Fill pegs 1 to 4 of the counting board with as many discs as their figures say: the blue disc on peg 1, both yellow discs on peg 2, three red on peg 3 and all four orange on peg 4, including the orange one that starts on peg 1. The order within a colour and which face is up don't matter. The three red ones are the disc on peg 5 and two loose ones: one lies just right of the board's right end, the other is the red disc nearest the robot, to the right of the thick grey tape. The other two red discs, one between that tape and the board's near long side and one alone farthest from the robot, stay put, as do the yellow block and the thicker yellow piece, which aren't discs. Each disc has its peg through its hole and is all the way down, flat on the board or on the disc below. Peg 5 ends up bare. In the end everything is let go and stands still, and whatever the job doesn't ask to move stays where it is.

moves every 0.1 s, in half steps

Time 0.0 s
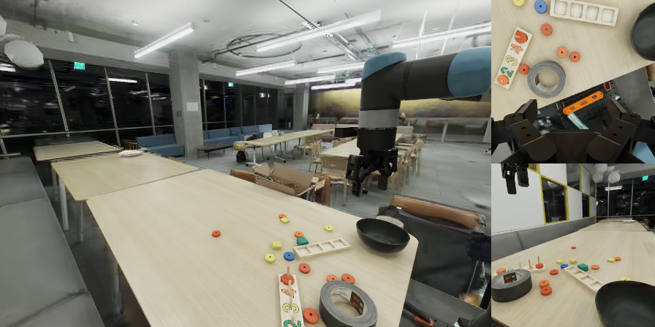C515 R576548367504600498592497539085

R489510493500502500465
R479518486500506500465
R449546466501514502465
R421574446501522502490
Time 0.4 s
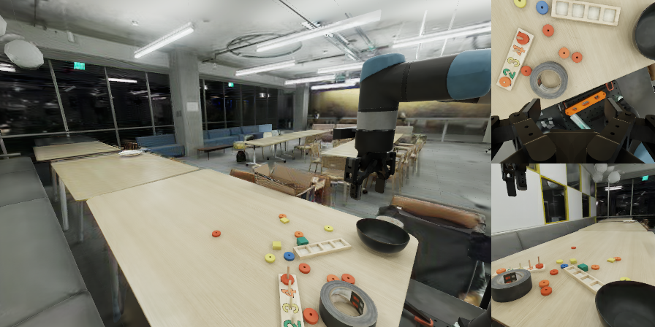C515 R573550365504600498593497537070

R388608421501532502472
R361634403503540501487
R343654388503546501500
R331666379503550501500
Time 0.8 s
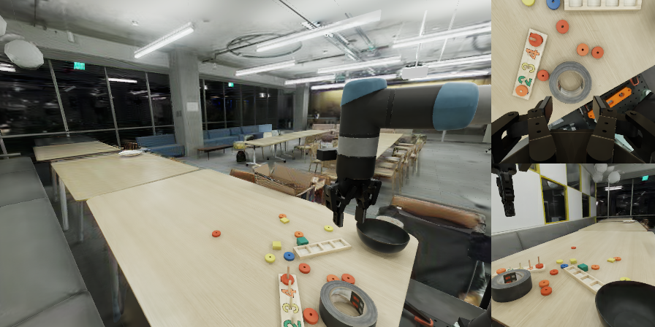C515 R557564356502600499597498522050

R328672374501550502500
R327676372501550502500
R345676383501546502500
R362676394501542502500
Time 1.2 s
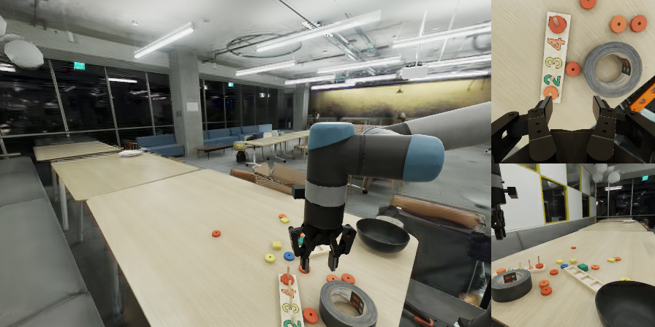C515 R536584342501600500600499502050

R399664417501532502500
R429652439500522500500
R459622459500514500500
R479596475499508498500
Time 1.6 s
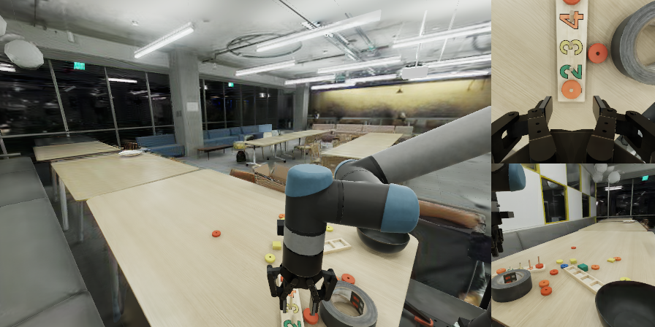C515 R525601334499600500600501491050

R493564485
R499540492
R504524494
R504516494
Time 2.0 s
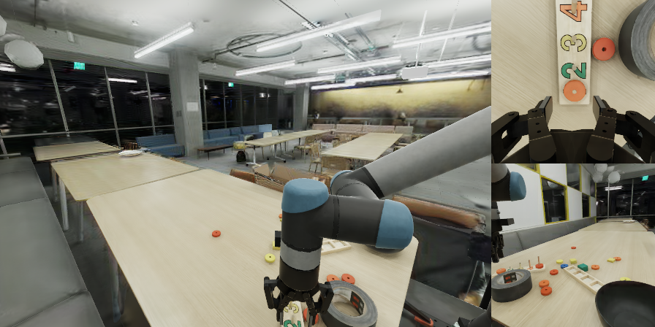C515 R524606333500600500599500489050

R505512496
R505510496
R505508496
R505506496
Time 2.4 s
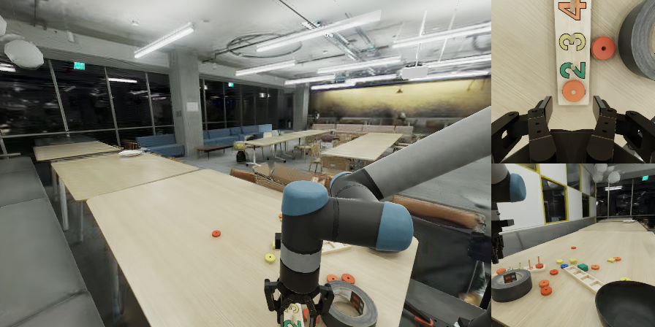C515 R525607333500600500599500489050

R504502499
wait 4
R498504501
R499508503
R499526503
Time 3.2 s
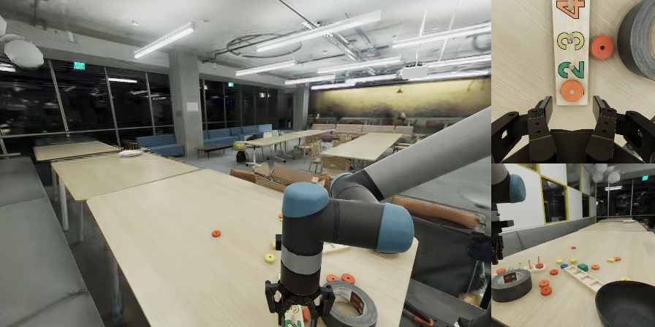C515 R525608333501600500599499489050

R499542504
R499554504
R499564504
R499556504
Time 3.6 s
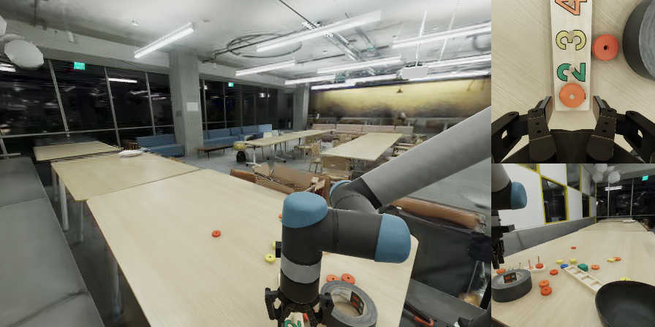C515 R525614333500600500599500489050

R499548503
R501532502
R501520502
R501512502
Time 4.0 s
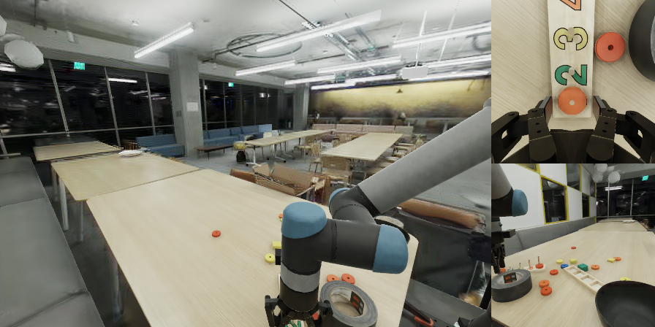C515 R525618333500600500599500489050

R501506502
R499504503
hold
hold
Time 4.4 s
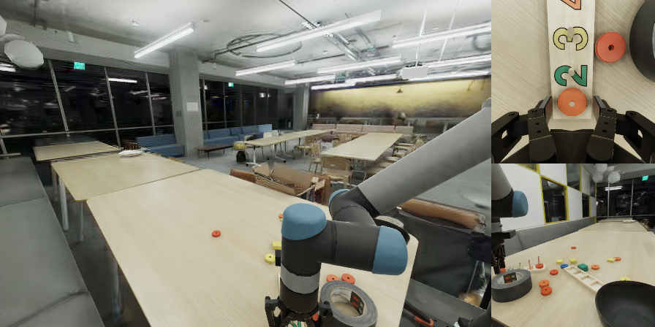C515 R525619333501600500599499489050

hold
hold
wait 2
R500498500501498502460
R500498500501498502460
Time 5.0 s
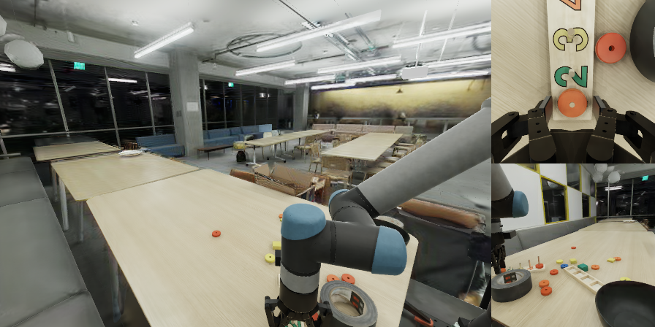C515 R525619333500600500599500489050

R500498500501500502460
hold
R500498500500500500460
R500498500500500500467
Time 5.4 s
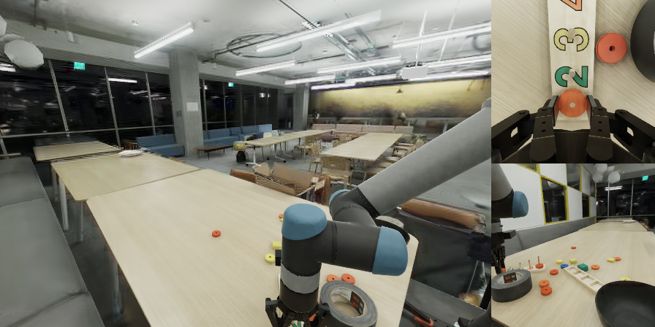C515 R525619333500600500599500489034

R500484500500500500467
R498470501500500500467
R499448504
R497428509
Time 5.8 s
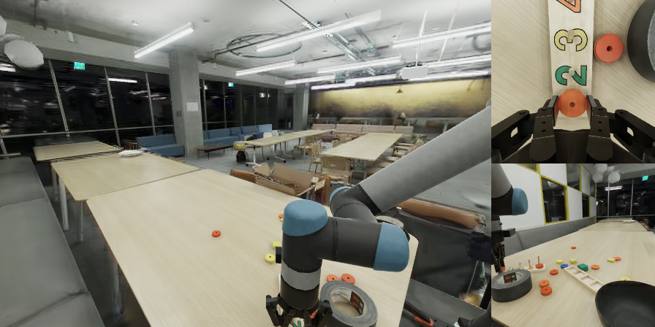C515 R525617333500600500599500489034

R502416537
R504408564
R511422610
R513438647
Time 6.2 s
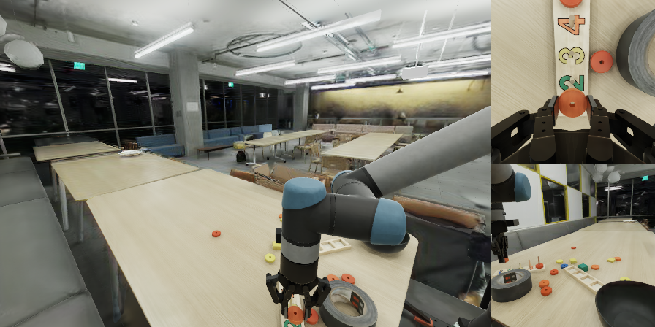C515 R526606340500600500599500489034

R515460659
R514478658
R512498625
R507514592
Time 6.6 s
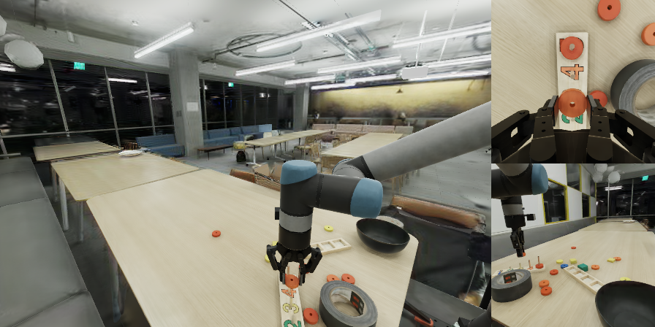C515 R528603358500600500599500489034

R504522558
R501526534
R499522517
R501516508
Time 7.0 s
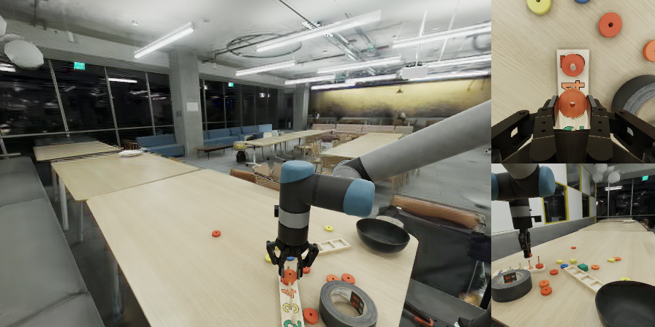C515 R528605363500600500599501489034

R499512504
R501508502
R500506500
R500506500
R500506500
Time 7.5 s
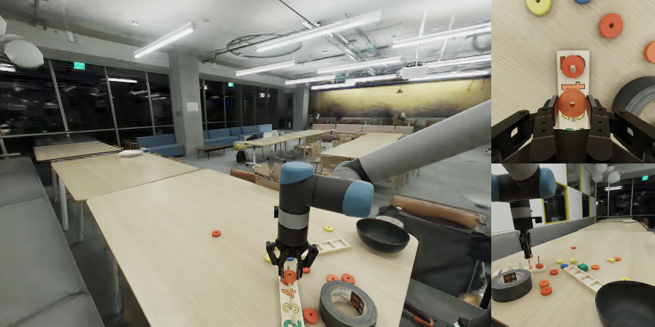C515 R528606364500600500599501489034

R500504500
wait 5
R502502499
R503504501
R503506501499500498490
R503508501
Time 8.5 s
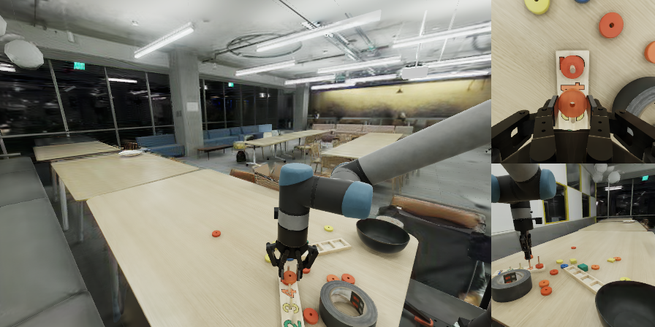C515 R528607364500600500599500490034

R502508499
R502508499
R502508499
R502508499499500498490
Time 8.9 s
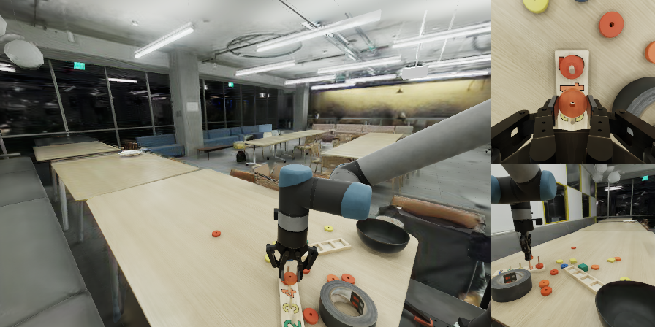C515 R528608364501600500599499490034

R502508499
R502508499
R502508499
R502508499499500498490
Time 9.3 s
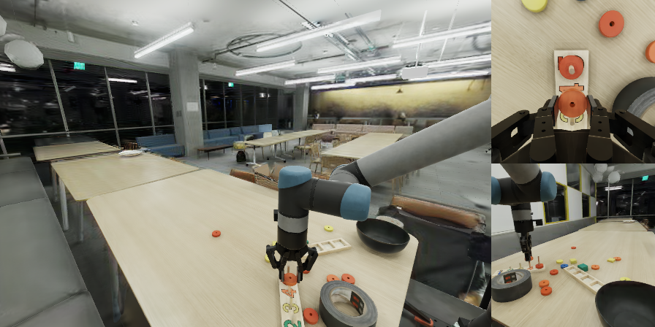C515 R528609364501600499599499490034

R502506499
R502504499
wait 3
R500506500
R500510500
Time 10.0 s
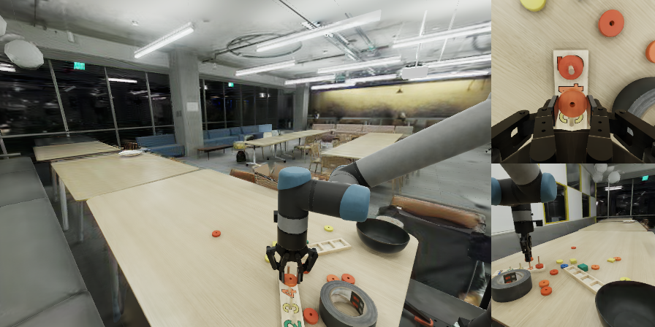C515 R529610364502600499599498490034

R500516500
R500520500
R499522498
R500524500
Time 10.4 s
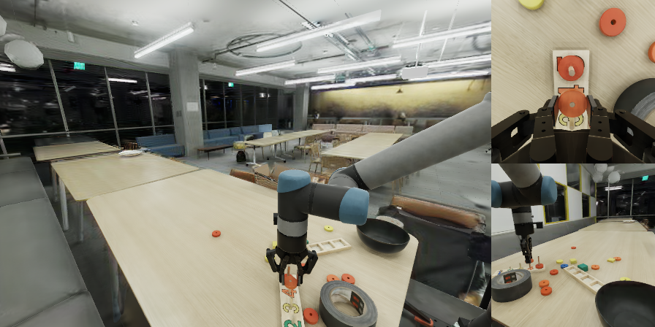C515 R529612364502600499599498490034

R500526500
R500526500
R498528501
R498528501
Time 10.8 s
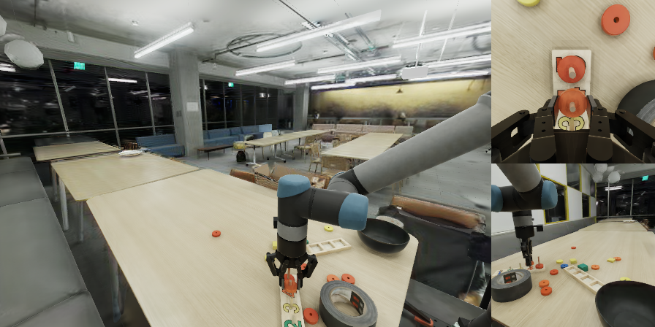C515 R529614364502600499599498489034

R498524501
R500522500
R499516498
R499512498
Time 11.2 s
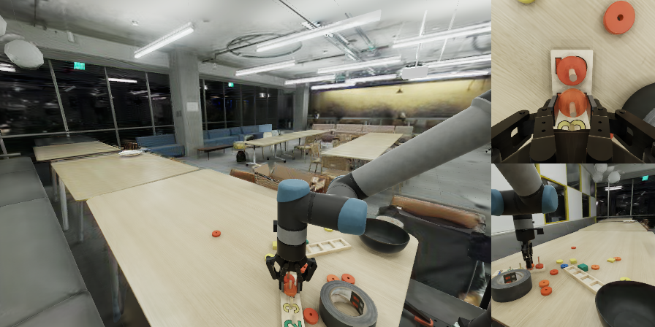C515 R529617364502600499599498489034

R500508500500500500517
R500506500500500500517
R500504500500500500517
R498502501500500500517
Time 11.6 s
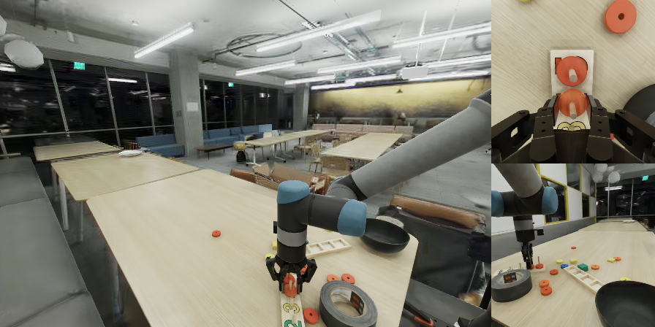C515 R529618364502600499599498489040

R498500501500500500517
R498500501
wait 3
R498482501
R498468501
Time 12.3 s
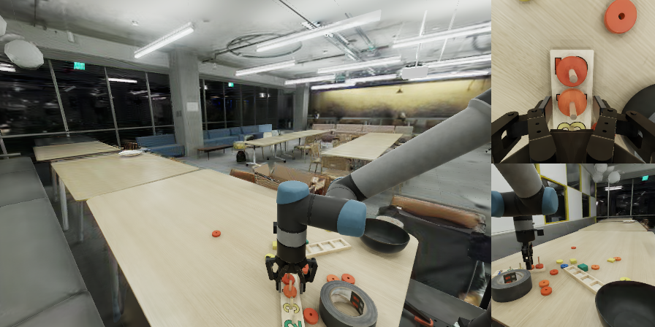C515 R529618364502600499599497489050

R500428506500506500500
R502390512501514502500
R505368534501538502500
R509356554503560501500
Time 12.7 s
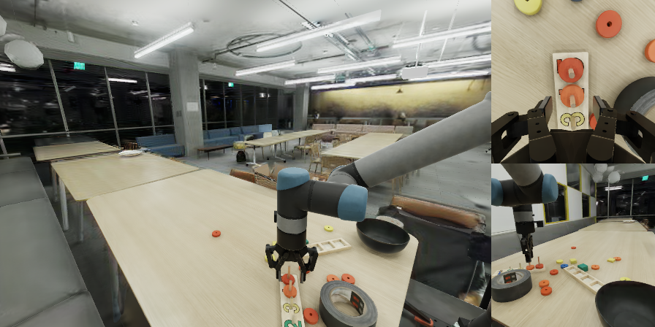C515 R529608365502600499599497483050

R516382581503590501500
R519408603503612501500
R523442621503630501500
R526464630503640501500
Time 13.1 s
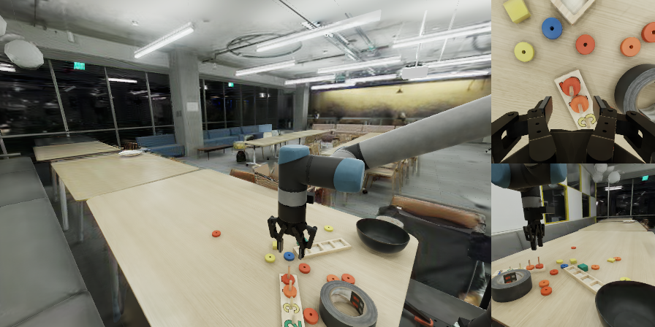C515 R531597377502600499583498444050

R526486635503644501500
R526502635503646501500
R523532621503632501500
R521556607503616501500
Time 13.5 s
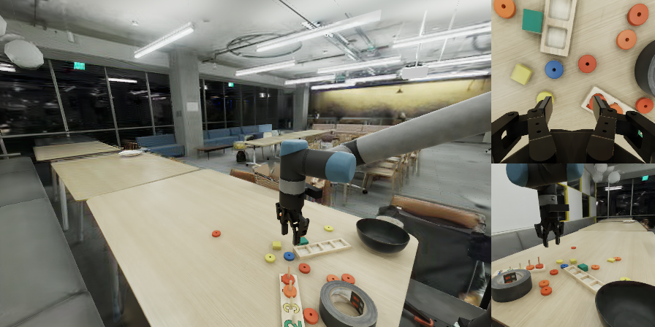C515 R534597392501600499537499407050

R516576581501586502500
R511592558501562502500
R509584535501538502500
R506572517500522500500
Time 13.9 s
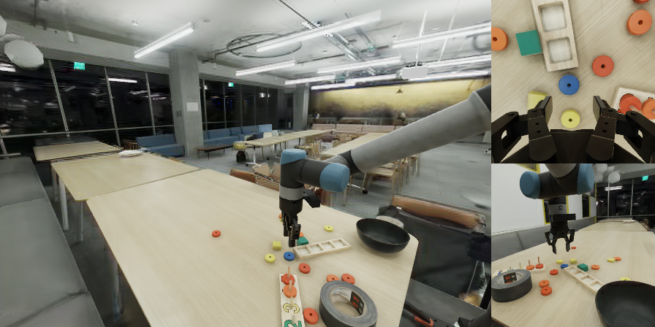C515 R535606400500600500508500400050

R504550507500512500500
R503530503
R503518501
R504510499
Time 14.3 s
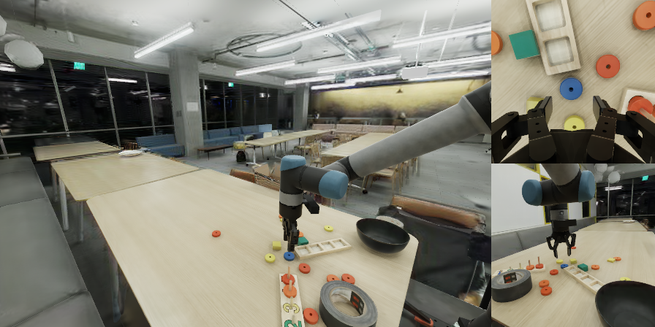C515 R535610401500600500504500400050

R504506499
R504504499
R504504499
hold
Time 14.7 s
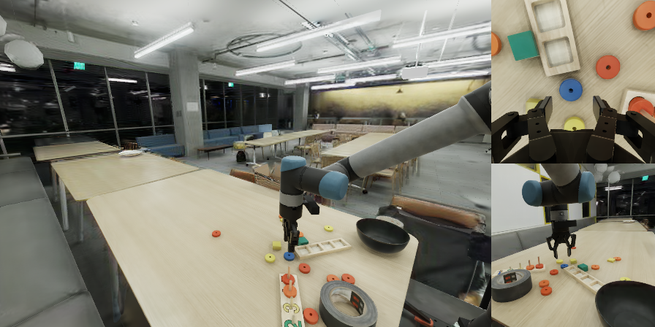C515 R535611401500600500504500400050

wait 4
R498504501
R501508502
R501524504
R502540506
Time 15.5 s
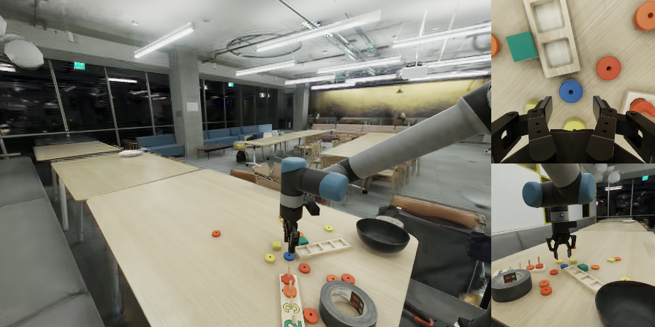C515 R536612401500600500504500400050

R502552506
R502560506
R501552504
R501544502
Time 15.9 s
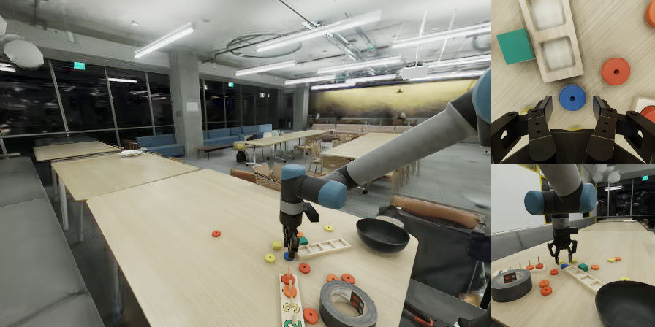C515 R536619402500600500504500400050

R500530500
R500518500
R500510500
R500504500
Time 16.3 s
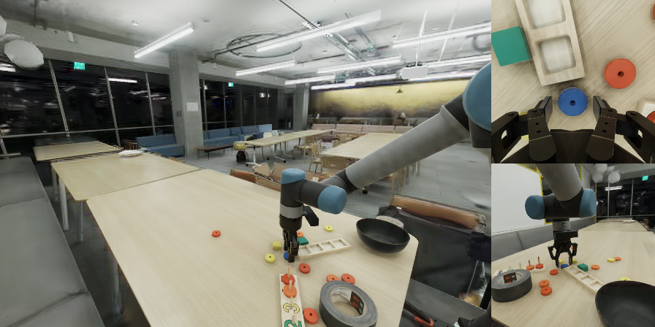C515 R536622402500600500504500400050

hold
hold
hold
hold
R500498500500500500460
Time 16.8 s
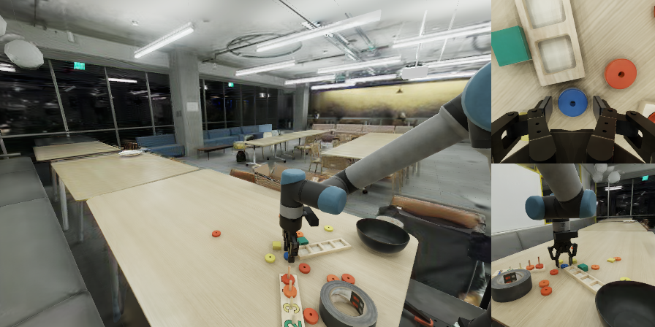C515 R536622402500600500504500400050

R500500500500500500460
R500498500500500500460
hold
R500498500500500500460
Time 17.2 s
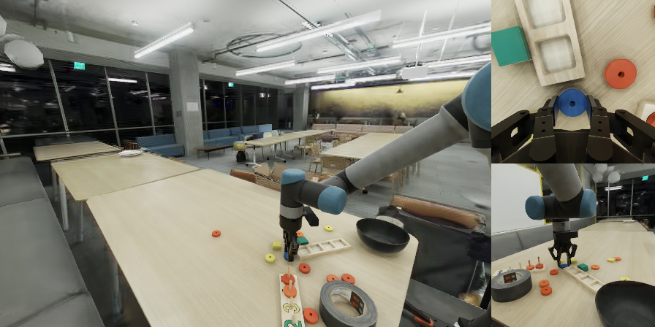C515 R536622402500600500504500400034

R500498500500500500467
R500484500500498500466
R499468498500498500466
R497428478500486500490
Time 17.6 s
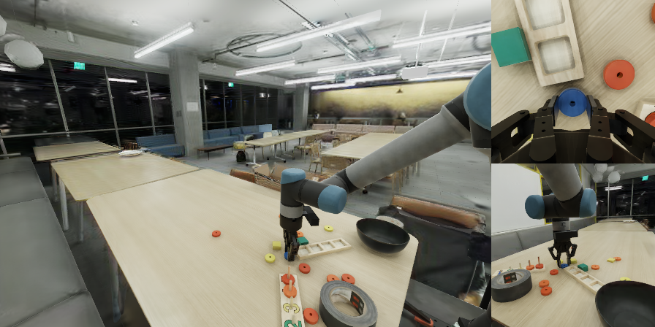C515 R536621402500600500505500400034

R491392459501474502490
R484366415501448502490
R476352375501426502490
R470374333501402502490
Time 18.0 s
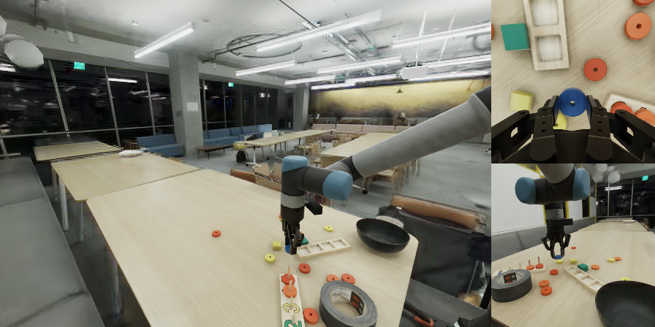C515 R535609395501600499518499402034

R465400303501384502490
R461434281501372502490
R462460270501364502490
R463486266501362502490
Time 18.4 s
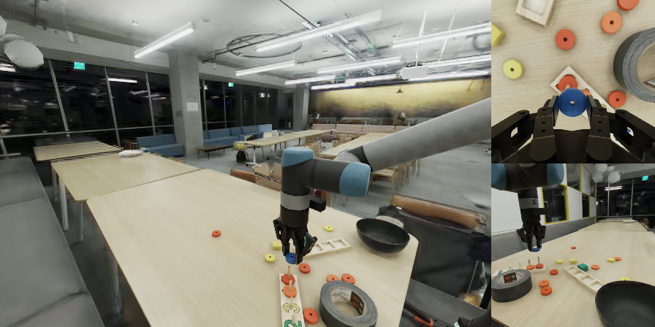C515 R530598369500600500567500426034

R465504265501364502490
R468534289500378500490
R472558313500392500490
R480578361500420500490
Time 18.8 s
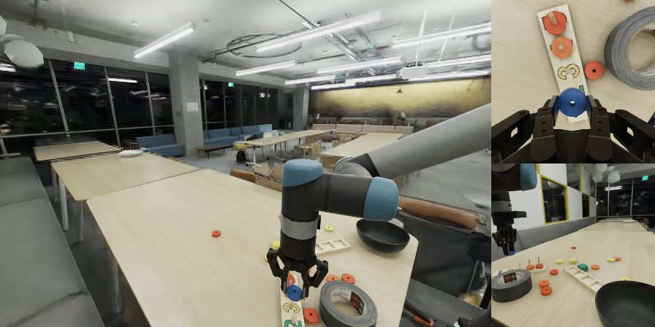C515 R526601343500600500595500470034

R486592401500444500490
R493584439500466500490
R497570465500480500490
R499548479500490500490
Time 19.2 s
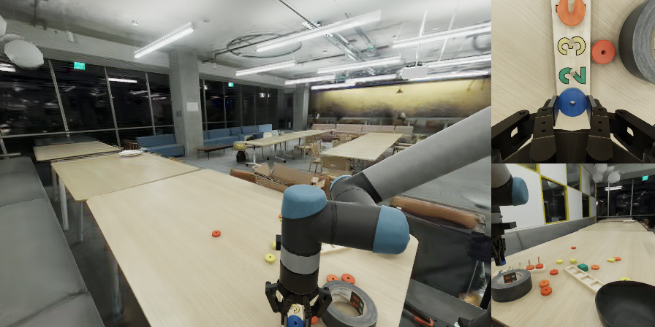C515 R525610335500600500599500487034

R501530489
R499516492
R500508494
R499504496
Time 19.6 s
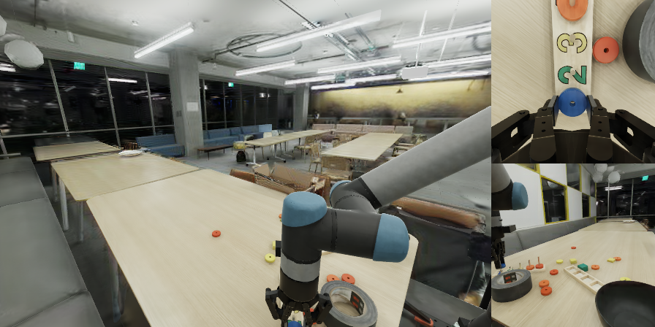C515 R525613334500600500599500488034

R499504496
R499502496
hold
hold
hold
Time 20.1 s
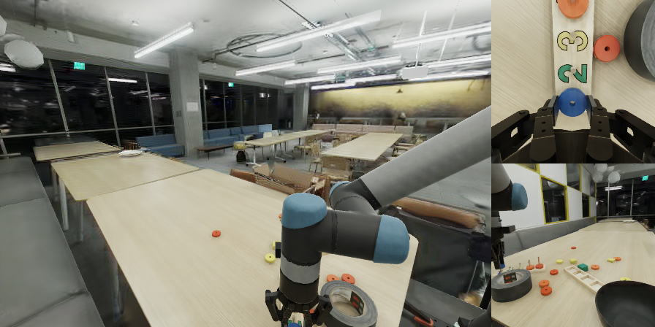C515 R525614333500600500599500489034

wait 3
R503502501
R503506501
R503508501
R503508501
R503508501
R503508501499500498490
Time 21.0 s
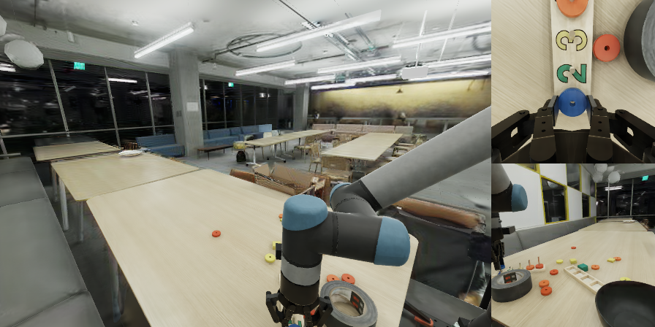C515 R525614333500600500599500489034

R501508502
R501508502
R501508502
R501506502
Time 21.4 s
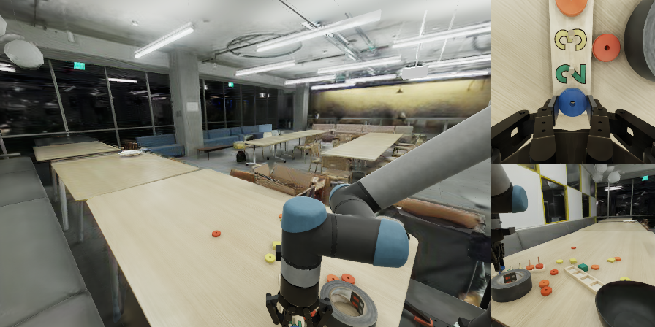C515 R525615333501600500599499489034

R501506502499500498490
R501506502
R501506502
R501504502
